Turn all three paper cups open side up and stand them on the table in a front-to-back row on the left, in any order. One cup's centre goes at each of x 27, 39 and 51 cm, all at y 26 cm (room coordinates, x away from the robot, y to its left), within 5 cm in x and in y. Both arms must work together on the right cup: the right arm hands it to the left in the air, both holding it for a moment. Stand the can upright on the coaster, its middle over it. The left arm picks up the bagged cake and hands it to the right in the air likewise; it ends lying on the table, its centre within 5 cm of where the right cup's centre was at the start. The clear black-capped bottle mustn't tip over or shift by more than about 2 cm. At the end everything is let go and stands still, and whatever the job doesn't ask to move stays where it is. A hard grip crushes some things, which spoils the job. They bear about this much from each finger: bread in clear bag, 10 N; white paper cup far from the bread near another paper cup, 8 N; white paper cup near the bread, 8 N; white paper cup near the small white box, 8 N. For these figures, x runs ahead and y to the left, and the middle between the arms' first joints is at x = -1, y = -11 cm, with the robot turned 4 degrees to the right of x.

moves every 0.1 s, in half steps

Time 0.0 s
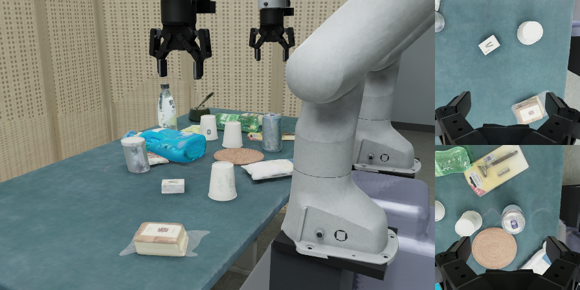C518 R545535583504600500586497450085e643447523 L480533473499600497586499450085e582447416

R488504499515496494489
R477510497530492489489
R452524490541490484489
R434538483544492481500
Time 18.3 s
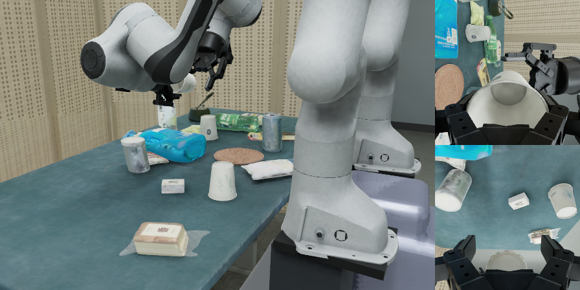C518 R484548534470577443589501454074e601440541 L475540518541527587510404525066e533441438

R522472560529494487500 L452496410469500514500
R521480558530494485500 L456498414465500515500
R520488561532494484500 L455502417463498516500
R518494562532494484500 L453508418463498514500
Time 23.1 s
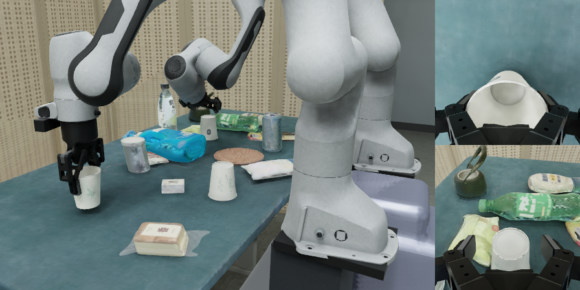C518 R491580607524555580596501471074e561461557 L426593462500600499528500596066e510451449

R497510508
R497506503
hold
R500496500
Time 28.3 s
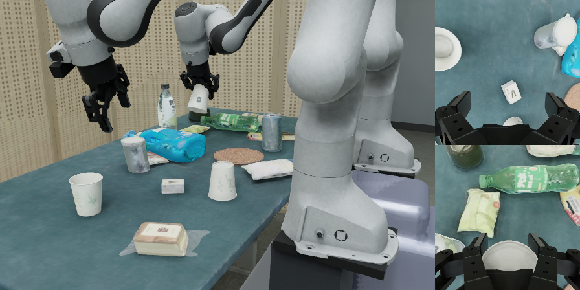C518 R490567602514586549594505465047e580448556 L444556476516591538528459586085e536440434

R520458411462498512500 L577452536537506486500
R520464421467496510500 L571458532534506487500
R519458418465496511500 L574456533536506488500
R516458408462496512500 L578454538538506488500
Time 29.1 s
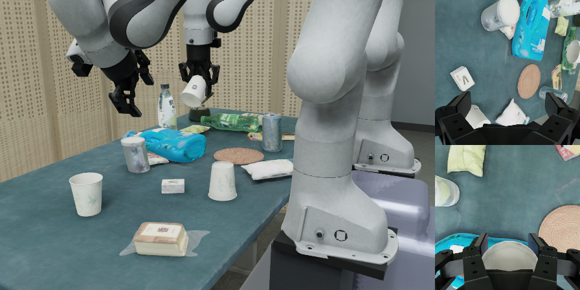C518 R487560578501599512592504461047e590443549 L459546487529572564524430568085e543439430

R518470416469496514500 L574462544536506488500
R516470408465496515500 L578462549540506487500
R516474417469496514500 L569464544535506489500
R514474411468496516500 L573466547536506488500
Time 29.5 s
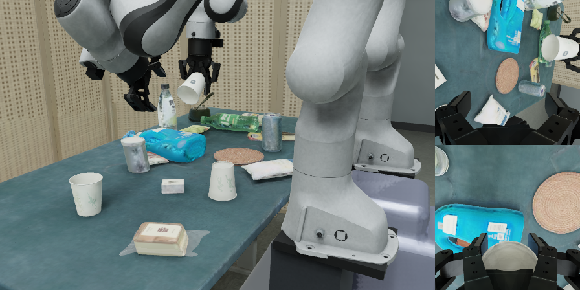C518 R486557567495600494591502458047e593442546 L466543493534560573521420556085e544439429

R512474403466496517500 L575464552540506487500
R514476413470496515500 L568466547536504488500
R512476407470496517500 L570472550538504488500
R511476401467496519500 L570474555540504487500
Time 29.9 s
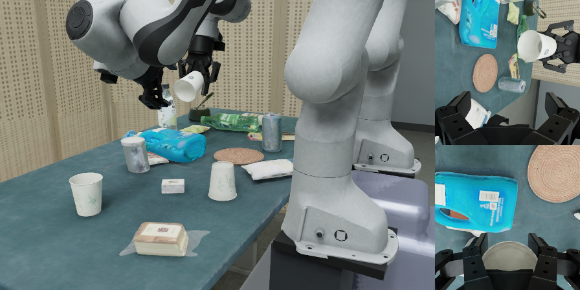C518 R484555555488597477590501457047e595441544 L474540500538545581516411543085e543439429

R513478414470496517500 L562476547536506488500
R514480413470496517500 L555484546533506490500
R513480416470498517500 L547490543531504491500
R512480418471498519500 L540494541528504490500
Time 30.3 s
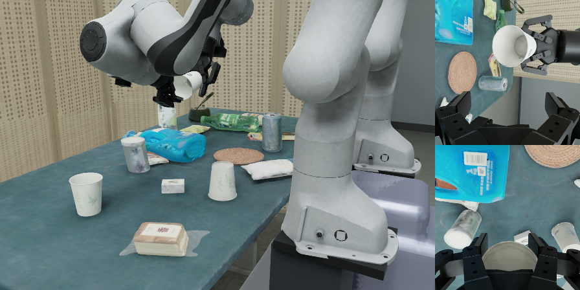C518 R483554544481590461590499455047e596441543 L480538506541532585513405530085e542439430

R517482438480496515500 L533496529523504492500
R516482447482496514500 L525498522518504492500
R516482452482498514500 L520494515515502495500
R516480452482498514500 L516492512514502496500
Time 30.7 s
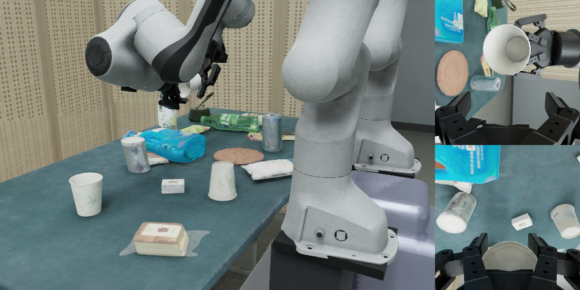C518 R482554538477585453589499455047e596441543 L482539509542527586511404525085e539440432

R518482455484496514500 L516490512514502496500
R519482459486496513500 L516490512514502496500
R519482463486496513500 L516490512514502496500
R519482463482496514500 L515492509512502497500
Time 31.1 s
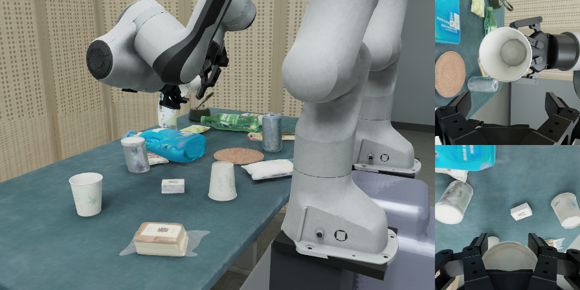C518 R481554533473580446588499453047e596441543 L482539510542525587510403523085e539440432

R519482463480496513500 L514492507510502498500
R517482464478496514500 L514492507509502496500
R518484470484494514500 L514490507509502496500
R516486476490494511500 L513494505507502497500
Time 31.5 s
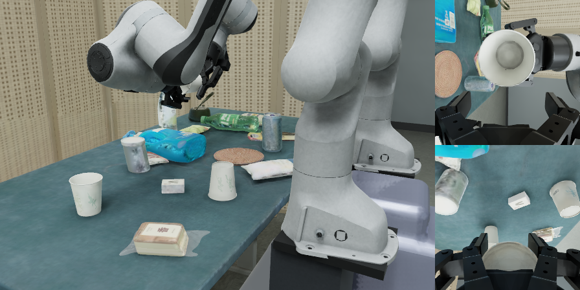C518 R482553531470574440588498453047e596441543 L483538511543522587509403520085e538440432

R515486480495494509500 L510498502
R514486481497496508500 L504500500
R514486481497496508500
R514486481497496508500
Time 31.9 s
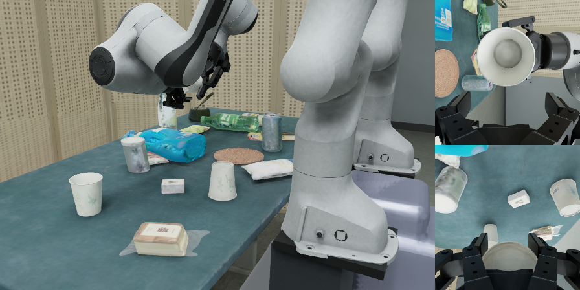C518 R482553530470573439589498454047e596441543 L484538511544521587509402519085e538440433

R514488483499496507500
R513488490
R511488495
R506492499
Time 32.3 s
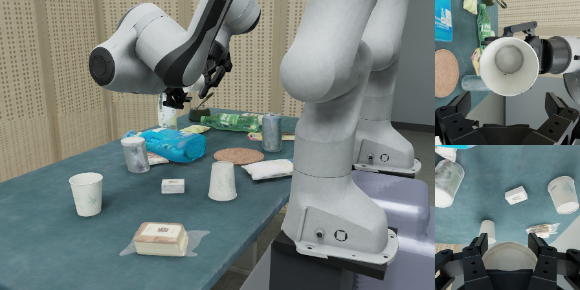C518 R483551528469572438589500455047e598440542 L484538511544521588509402519085e538440433

R503496501
hold
R498504501
R496504502
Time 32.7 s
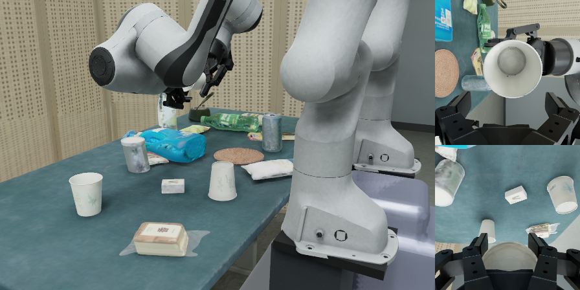C518 R484551528468572438589501455047e599440541 L484538511544521588509402519085e538440433

R496504500
R496504500
R496504500
R496504500
R496504500
R496504500
R496504500
R496504500
R496502500
R496500500
R494498501
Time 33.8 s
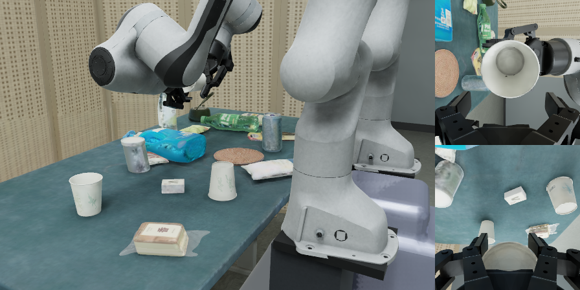C518 R484551528469572438589500455047e599440541 L484538511544521588509402519085e538440433

R494498501
R496498502
hold
hold
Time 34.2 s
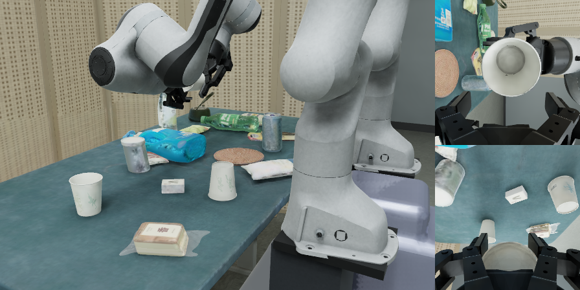C518 R483551528469572438589500455047e598440541 L484538511544521588509402519085e538440433

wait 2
L506502513
L514504527
L516508546
L514512557
L512518558
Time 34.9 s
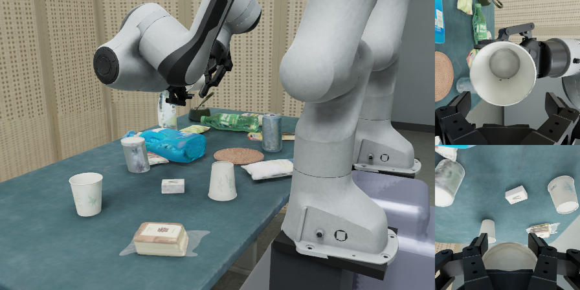C518 R483551528469572438589500455047e598440541 L486537517544519588509402517085e538440434

L507522547496502502500
L498524536
L489522529
L483520527
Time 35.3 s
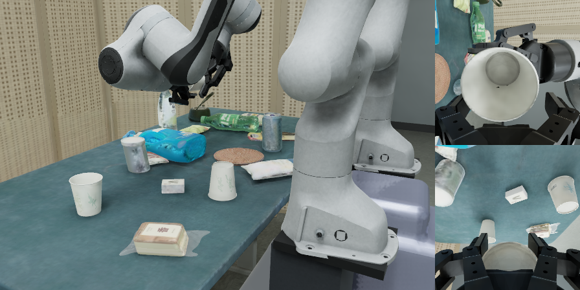C518 R483551528469572438589500455047e598440541 L487538521545519587509402517085e536440436

L481520526
L483520527
L487520521
L487520521495500502500
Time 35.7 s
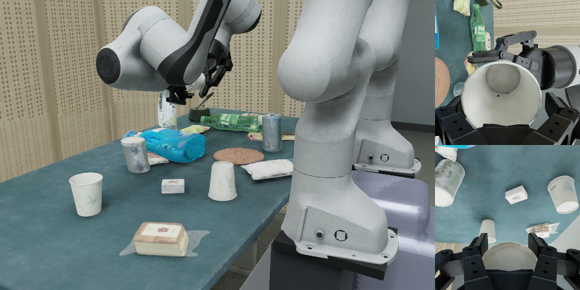C518 R483551528469572438589500455047e598440541 L485538524545519587509402517085e534441438

L486518519
L488516518
L491516515
L492516512
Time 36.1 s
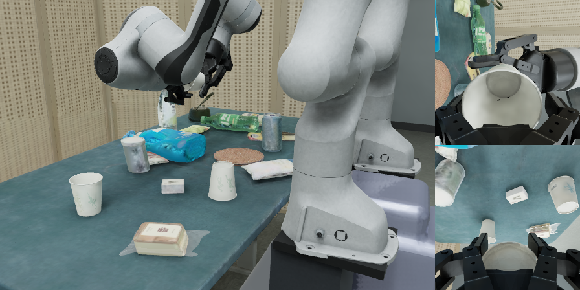C518 R483551528469572438589500455047e598440542 L484538525545520587509402517085e534441439

L493516510
L495516509
L495514509
L497512508
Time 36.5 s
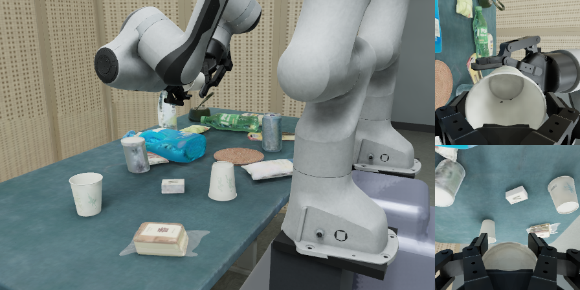C518 R483551528469572438589500455047e598440542 L484540525545521587510402518085e533441439

L499508507
L497504503
hold
hold
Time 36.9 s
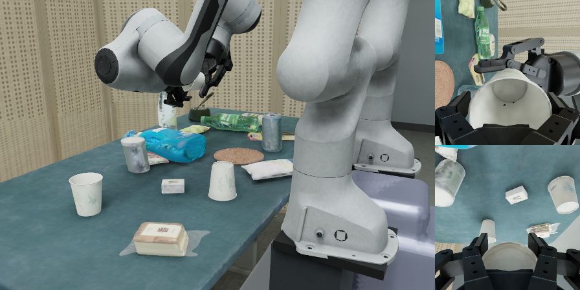C518 R483551528469572438589500455047e598440542 L483541526545522587510402519085e532441440

hold
hold
hold
L500496500499500498481
L498494501499500498481
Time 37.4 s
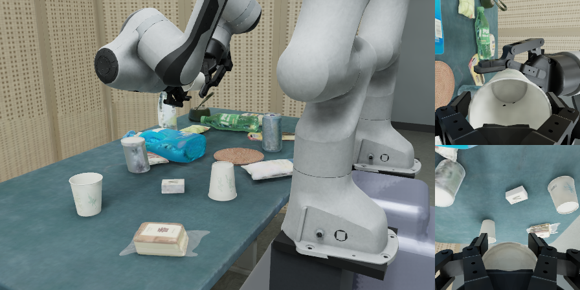C518 R483551528469572438589500455047e598440542 L483540526545522587510402519077e532441440

L498494501500500500481
L498496501
hold
hold
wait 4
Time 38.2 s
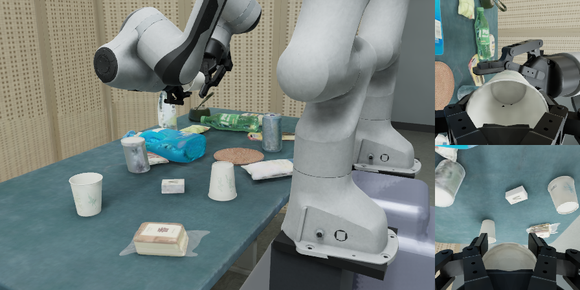C518 R483551528469572438589500455047e598440542 L483540527545522587510402519066e532441440

R500500500500500500527
R500500500500500500527
R500500500500500500526 L500498500
R500500500500500500515
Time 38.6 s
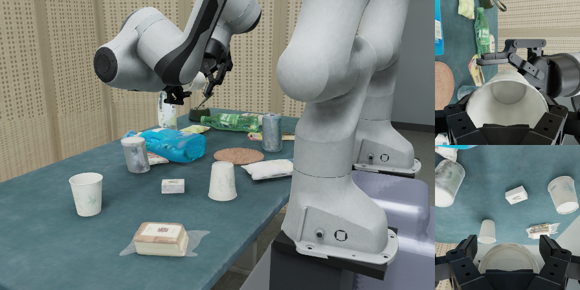C518 R483551528469572438589500455072e598440542 L483540527545522587510402519066e532441440

R507490510500500500514 L494496487
R513480520500500500511 L487494475
R529470542502490499511 L477492451494500501500
R544458561504482500500 L470492430486500504500
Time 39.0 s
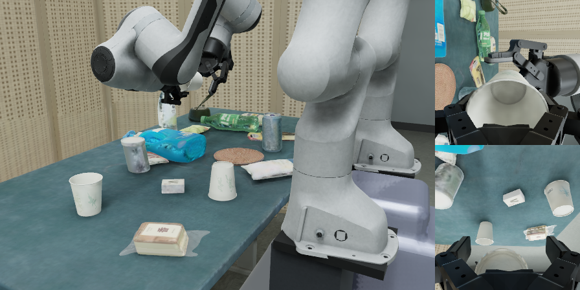C518 R486551531472573438591499458084e599440542 L480540524544523587510403521066e532441439

R552450573508476503500 L468490416481502506500
R540454561506482504500 L477486427485502506500
R543462558506480504500 L480488428480500509500
R550474555508476503500 L481496426474500511500
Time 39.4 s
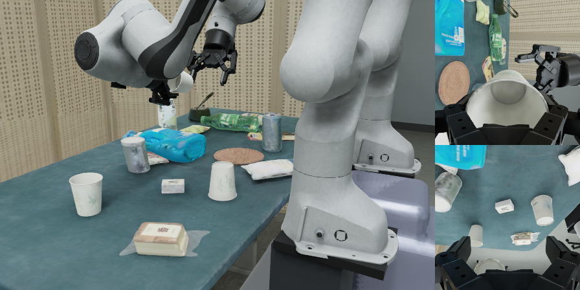C518 R494546542479575437595501469084e603440542 L474540514542531585512405529066e534440436

R557480560510472502500 L479502417469500514500
R544482551508480503500 L485498430474500511500
R547486554508480503500 L481500427474498511500
R553490556508476503500 L482508425473498512500
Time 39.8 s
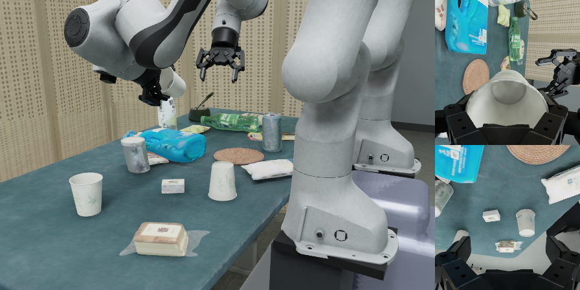C518 R502546551487578439598502482084e605439542 L470540505539544581517410541066e539440432

R561494560508472503500 L478514416468498512500
R547492552506478504500 L484510428474500511500
R548496551506478504500 L482512429474500511500
R551500552508476503500 L481518426473500512500
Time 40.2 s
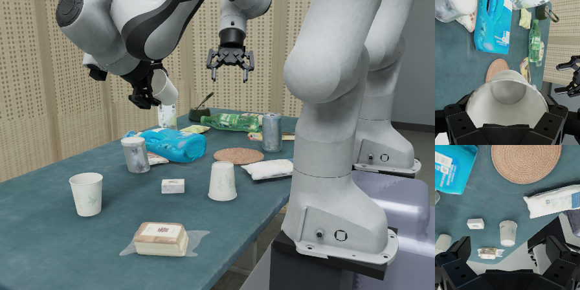C518 R511548559494580440600503495084e606439543 L466543496535557575521418553066e542439430

R560506557510474502500 L477524418468498512500
R547502547508480503500 L485518430474498509500
R549508546508478503500 L485520430473498512500
R556516548508476503500 L483526427471500513500
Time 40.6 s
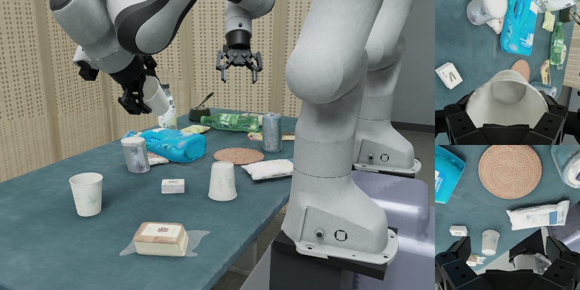C518 R519550567501583444600504508084e606439544 L462546486530568567524427564066e543439429

R564524551510472502500 L481532421467500514500
R553520540507478501500 L488526433474500509500
R554528538505478502500 L489530435474498509500
R555536537507476501500 L488536433470498511500
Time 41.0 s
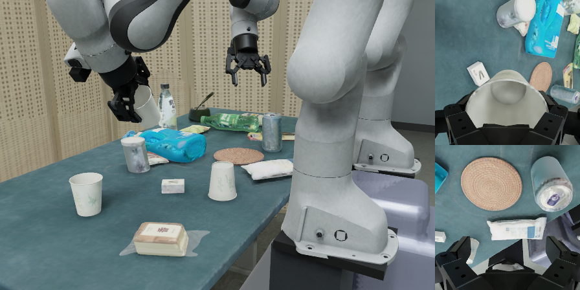C518 R528554574508585448598503521084e606439545 L458551477525578558526437573066e544439428

R561546541508474503500 L486544428466498513500
R548540534507480501500 L493538440472500510500
R540548526508478503500 L495548439472500510500
R537556521510474502500 L493560433466500513500
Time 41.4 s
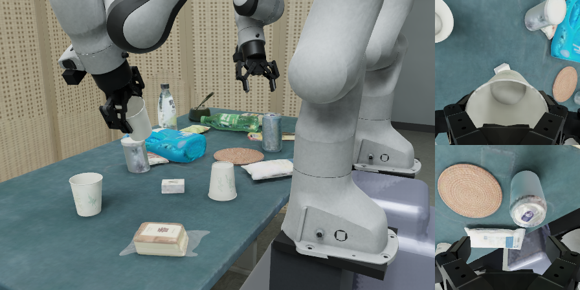C518 R537560579515587452594502534084e607439546 L454556469520586547528450582066e544439429

R536562517511470504500 L489568430464500513500
R526556510512468503500 L489578430463498514500
R514548503512468503500 L488586433462498512500
R503536497512468503500 L490588437462498512500
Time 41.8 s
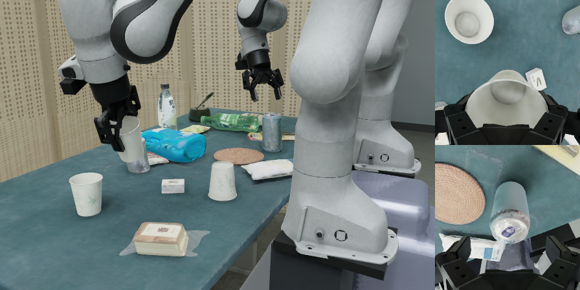C518 R543567581521589460587501548084e606439546 L451566460511594532529466590066e542439430

R493522494510478502500 L491594445461500511500
R489514496505488502500 L492596451461500511500
R488508499503494503500 L494592457464500512500
R490506502 L497570469473502508500
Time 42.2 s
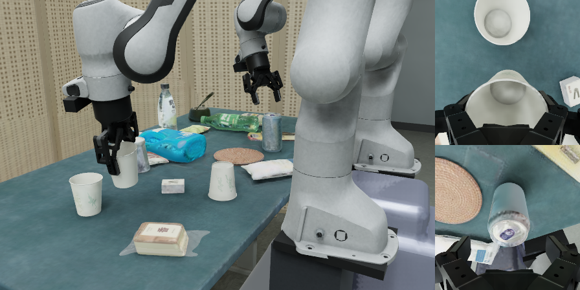C518 R543569580524590463584500554084e605439546 L450578455505599515528484595066e535440434

R490506502 L500562474476502506500
R490506502 L499552478480502504500
R492506501 L499548478481502506500
R494506501 L501544482485502505500
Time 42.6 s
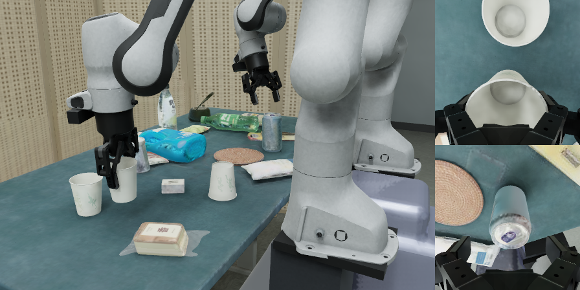C518 R542569580523591464583501555084e605439546 L449585453502600506527494596066e530442437

R498504501 L502540484486502504500
L503534486488502503500
L503526488491504504500
L503524492493504503500
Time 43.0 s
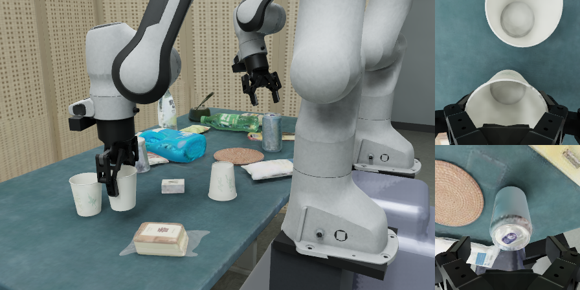C518 R542570580523591464583501555084e605439546 L449589452501600502527497596066e527443439

L506524493495504502500
L506526493496504502500
L506524493496504500500
L504520494
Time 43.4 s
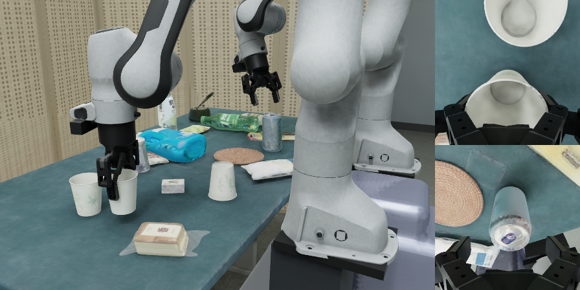C518 R542570580523591464583501555084e605439546 L449591451501600501527499596066e525443439

L504516494
L502510495
L500508496
L500508496
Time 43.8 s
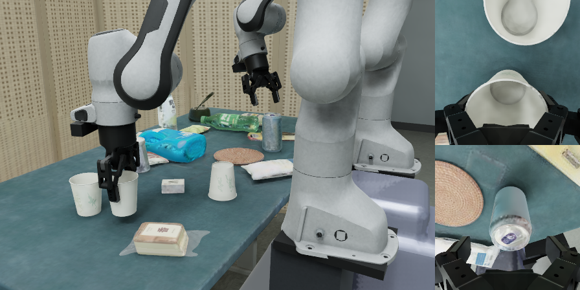C518 R542570580523591464583501555084e605439546 L449592451501600501527499596066e524443440

L500508496
L502508495
L503504497
hold
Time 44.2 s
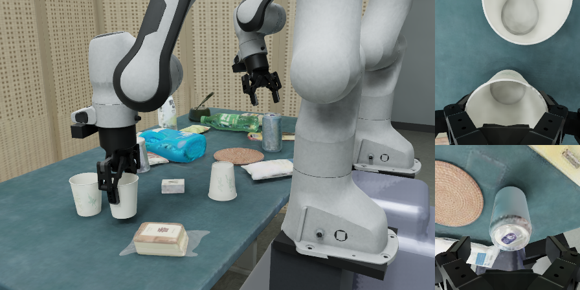C518 R542570580523591464583501555084e605439546 L449593451501600500528500596066e523444440

hold
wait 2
R503516492 L500510500
R509532485 L500522500
R517560475 L502526499
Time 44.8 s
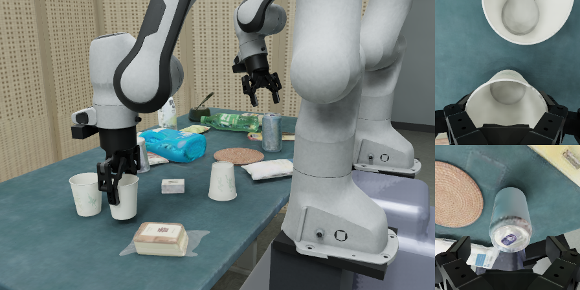C518 R543571580523591465583501555084e605440547 L449594451500600500529500596066e523444441

R526582465 L502528499
R522570466 L500522500
R519564468 L498514501
R512556468 L497506503
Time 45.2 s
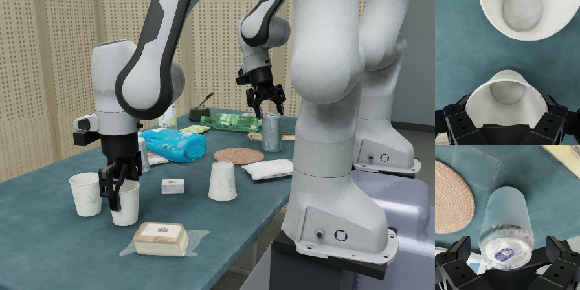C518 R546581576524591466583499556084e602440549 L450597450500600499529501596066e520445442

R506544473 L495502504503498501519
R504536474 L495500504503498501519
R499524478 L497502503503498501519
R496514482 L499502503502500499507
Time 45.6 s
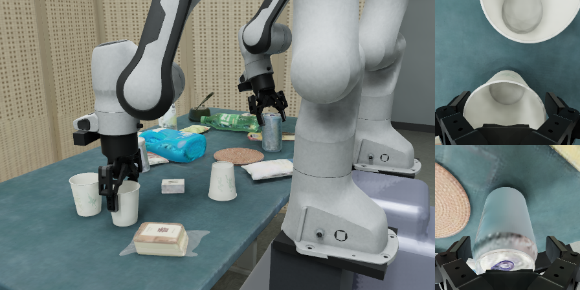C518 R548586575525591466583498556084e599441550 L449597451500600499528501596085e520445442

R495510485496504502460 L498492501
R495508485497502503460 L497480499
R495508485497502503460 L499450498
R495508485497502503460 L500422496
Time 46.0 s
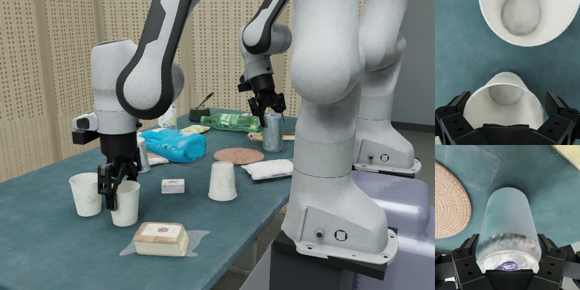C518 R548586575524591466583499556063e599441550 L449595451500600500528500596085e521445441

R498508486496502502460 L505420496
R499508487496502502460 L511404486
R500508489498502501460 L519396479
R500508489 L521414478
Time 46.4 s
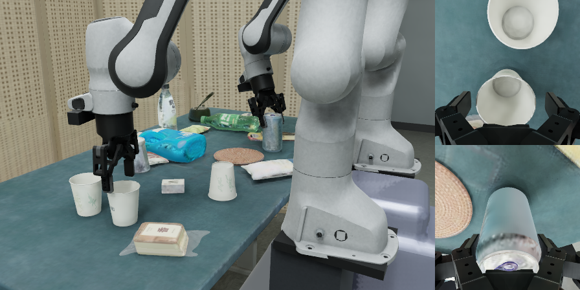C518 R547586574524591466583499555063e599441550 L448584451500600501529499596085e530442437

R500498489 L531412467
R500486489 L540414456497496497500
R500484489 L541432458496496495500
R489458485498512501490 L548440446495494493500
